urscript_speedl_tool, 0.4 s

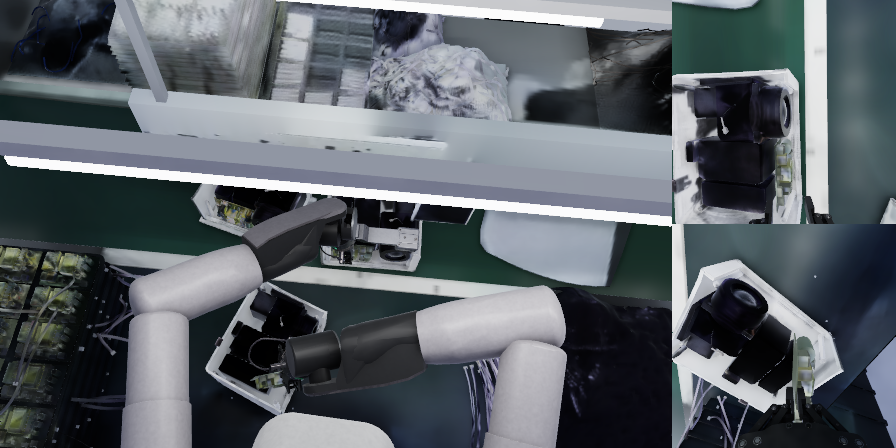R -78 1107 225, -27 96 9, 20 15 -97, 3. L 56 1152 509, 14 95 26, -7 27 -96, 37. Camera 1291, 2 90 44, 100 -2 0

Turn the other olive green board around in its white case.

speedl(in_tool([0.002, -0.001, 0.002, 0.01, 0.03, -1.64]), a=5) # right
rq_move(255) # right
speedl(in_tool([0.000, 0.000, 0.000, 0.00, 0.00, 0.00]), a=5) # left
rq_move(121) # left
